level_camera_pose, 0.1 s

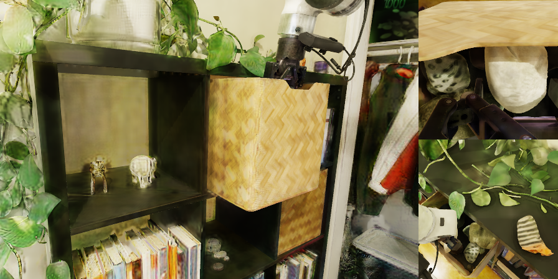R 198 22 721, -10 99 14, -81 0 -58, 77. Camera -79, 1 19 98, 100 -3 0
R550506430490599514419500442077

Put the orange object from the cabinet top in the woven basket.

R550489432489598514421500439088
